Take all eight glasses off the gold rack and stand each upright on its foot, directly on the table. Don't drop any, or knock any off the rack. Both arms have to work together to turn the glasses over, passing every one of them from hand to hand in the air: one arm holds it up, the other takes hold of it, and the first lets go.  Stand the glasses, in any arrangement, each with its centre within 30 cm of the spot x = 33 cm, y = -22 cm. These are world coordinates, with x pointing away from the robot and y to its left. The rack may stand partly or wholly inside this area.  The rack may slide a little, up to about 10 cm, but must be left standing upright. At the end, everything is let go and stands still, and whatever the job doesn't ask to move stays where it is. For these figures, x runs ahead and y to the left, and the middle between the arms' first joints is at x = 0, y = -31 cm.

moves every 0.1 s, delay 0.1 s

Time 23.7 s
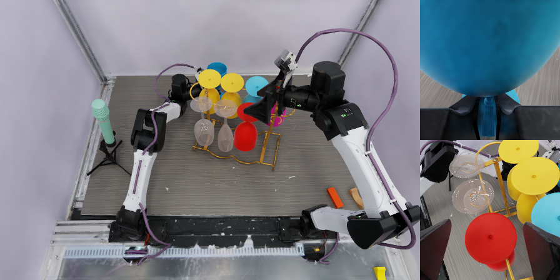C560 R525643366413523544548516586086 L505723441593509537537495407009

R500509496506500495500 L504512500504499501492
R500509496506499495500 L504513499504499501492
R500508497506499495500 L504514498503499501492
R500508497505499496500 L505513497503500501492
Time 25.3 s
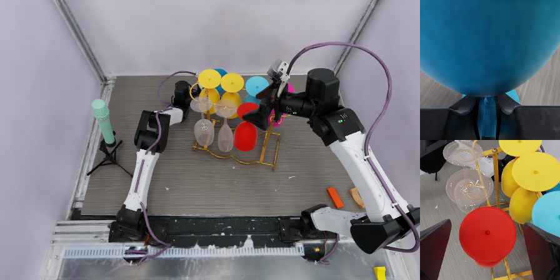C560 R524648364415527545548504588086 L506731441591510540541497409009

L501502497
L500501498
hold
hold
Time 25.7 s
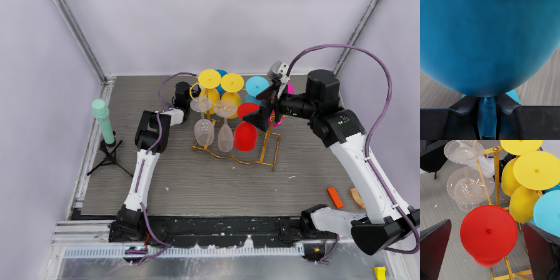C560 R524648364415527546548503588086 L506731441591509540540499408009

hold
hold
hold
hold
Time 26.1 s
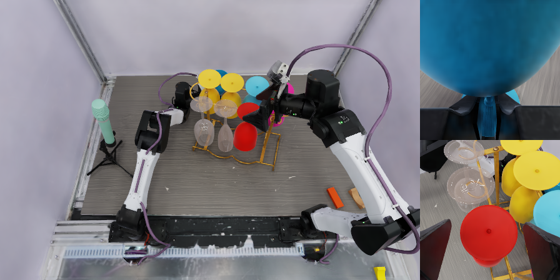C560 R524648364415527546548503588086 L506731441592509539539499408009

hold
R499506502498500500500
R498510504497500499500
R497513506496500499500
R497512507497500499500
R497510507497500499500
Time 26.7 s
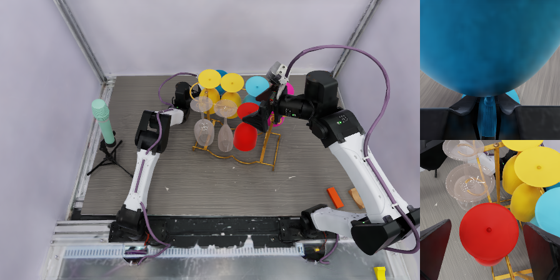C560 R524650364415528545548504588086 L506731441592509539539499408009

R497510506497500499500
R496509506497500499500
R496511505497499499500
R496510505497499499500
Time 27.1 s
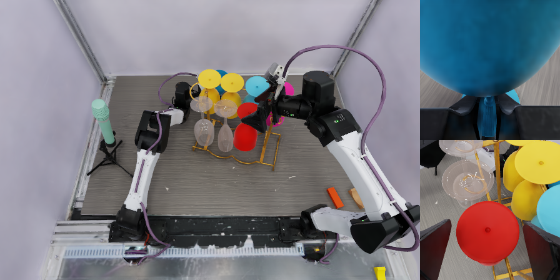C560 R523652365415530544548506588086 L506731441592509539539499408009

R497509504
R498506502
R498504501
R498503501
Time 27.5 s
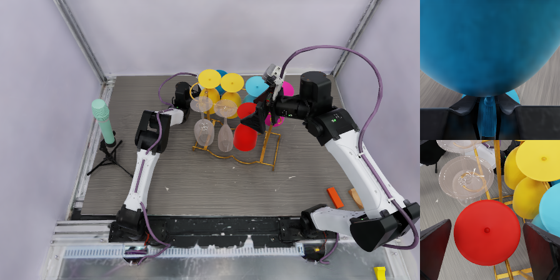C560 R523654365416532543548507588086 L506731441592509539539499408009

R498501501
R499501502
R499501502
R499501502
R499501502
R499501502
R499501502
R499501502
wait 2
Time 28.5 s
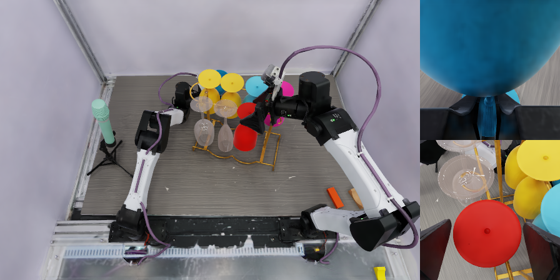C560 R523655365415532543547507588086 L506731441592509539539499408009

hold
hold
R500500499500500500460 L500495500
R500500499500500500460 L500489500501500499492
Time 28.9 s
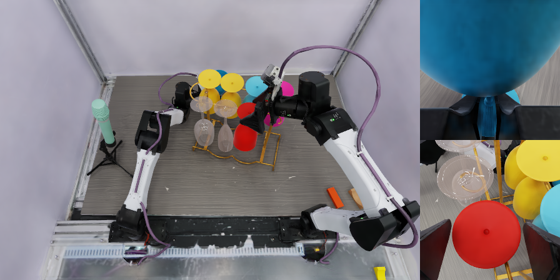C560 R523655365415532543547507588075 L506731441592509539539499408009

R500500499500500500460 L500489500
R500500499500500500460 L500489500
R503488497503501501460 L500492500
R505479495505501502490 L500494500
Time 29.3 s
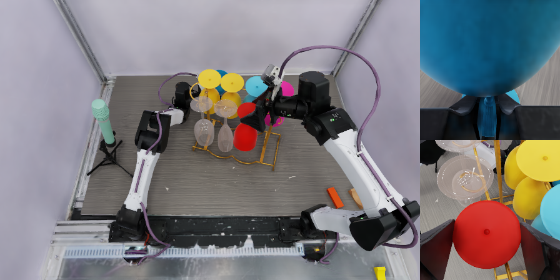C560 R523655365415532543547507588075 L506731441592509539539499408009

R506472494507501503490 L500496500500500500492
R507470493508501503490 L500496500
R505473489507500503490 L500496500
R502480485506499503490 L500496500
R500485485504498502490 L500496500
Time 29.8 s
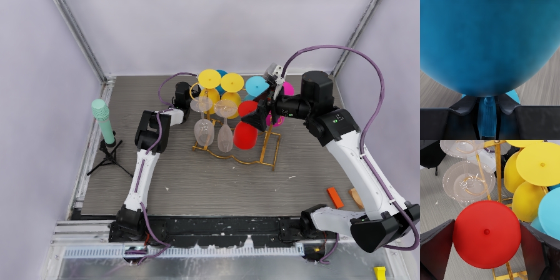C560 R523651364415529544547504588075 L506731441592509539539499408009

R500488486504498502490 L500496500
R499491486503498501490 L500497500
R499492486503498501490 L501497500
R500491489503498501490 L501497500
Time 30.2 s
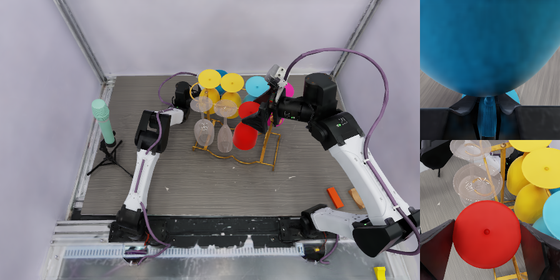C560 R523649361414527543545503589075 L506731441592509539539498408009

R500493489 L500497501
R499494489502498501490 L500497501
R499495490 L500497501
R500494493 L500497500
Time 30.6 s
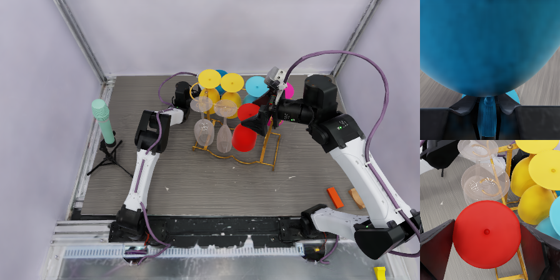C560 R522649359413527541544503590075 L506731441592509539539498408009

R502494495 L500497501
R502494495 L500497501
R502494495 L500497501
R502493495 L500497501
R501494495 L500497501
R501495496 L501497501
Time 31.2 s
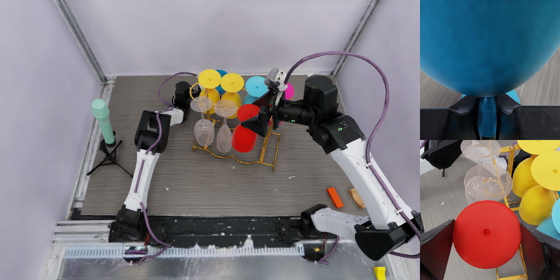C560 R522648358413526542544502590075 L506731440592509539539498408009

R500498498 L501497501
L500497501
L500497501
L500497501
L501498500
L500498501
L500498501
L500498501
L500498500
L500498500
L500498501
L500498501
L500498500
L500498500
L500498500
L500498500
L500498500
R499499497 L500498500501500500538
R499498493501499500490 L500498500501500500538
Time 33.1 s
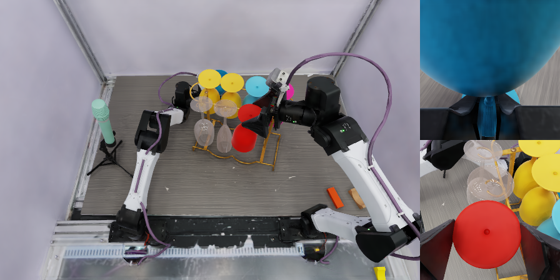C560 R522648358412525541543501590076 L506731440592509539539498408013

R498496487502498501490 L499497500501500500532
R498494481503497501490 L497495499
R499492475501497503490 L492490497
R500492472499497504490 L487484494
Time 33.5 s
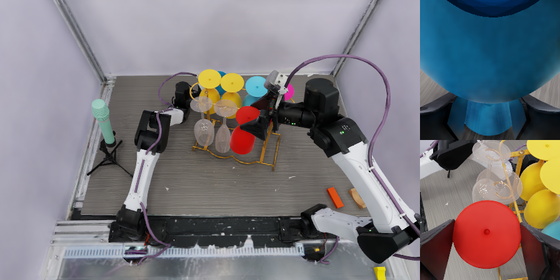C560 R520646354410523538539500592076 L506731440592510539539497408046

R500493474495498506490 L479479491
R497495476492498507490 L469476490
R493496479488498507490 L461478490
R489495482486498508490 L459481490502500501500
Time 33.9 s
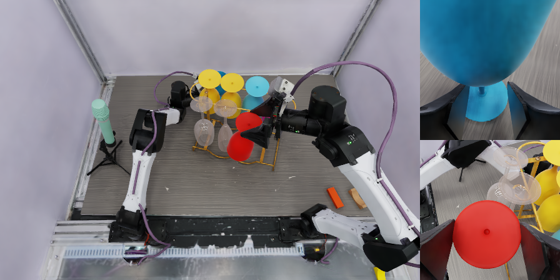C560 R519644346408520534536505593076 L499725436592510539539496408046

R487493486484498508490 L462483484504499502500
R486491489483498508490 L467483477507498504500
R489491494487498507490 L477488479508499504500
R488488497488498507490 L481484478513498504500
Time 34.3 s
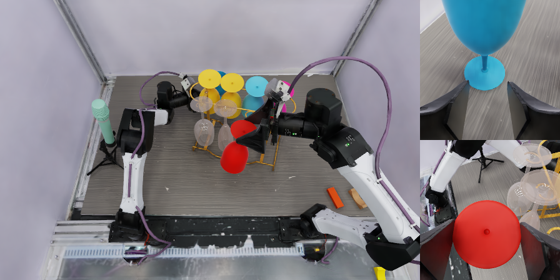C560 R515644342406521528532521592076 L488719429591511541541497409046

R487484497488498507490 L481482478516497504500
R486482496489498507490 L479487475515496504500
R485482497488497507490 L479481476517495505500
R485484498487497507490 L479477476520493505500
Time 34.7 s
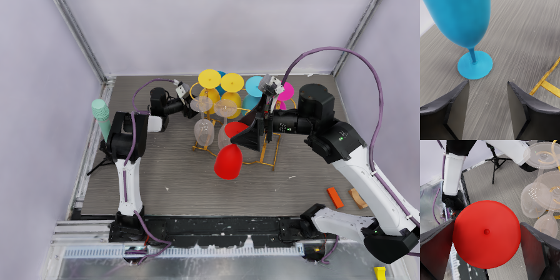C560 R511643341405521523528533590076 L484714419590509543542508410046

R484484499487497506490 L480477473521493506500
R483483499487497506490 L481477472522493506500
R483483499487497506490 L482476473522493506500
R484483499486497506490 L482478473522492506500
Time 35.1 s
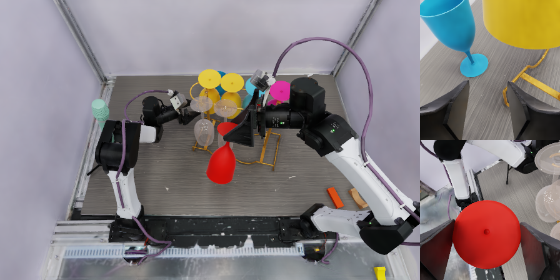C560 R506641341403520516524546585076 L480706406589504546544524414046

R489485500489498505490 L485485483517493505500
R488485500489498505490 L486485483517494505500
R487484500488498505490 L486485481517495505500
R484483500487497505490 L485486473518495506500
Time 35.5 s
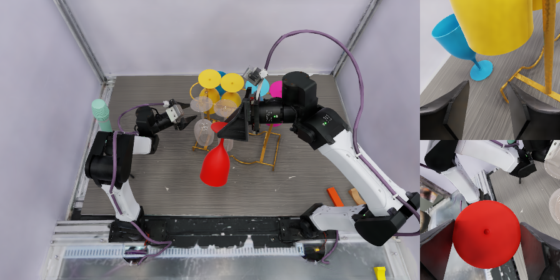C560 R502639342403520512521557579076 L478699397587500549545539420046

R487485501490497505490 L487487481516496505500
R487486501489497504490 L488483482517497504500
R487486501488497504490 L488485480516498504500
R484483501487497505490 L488486472516499505500
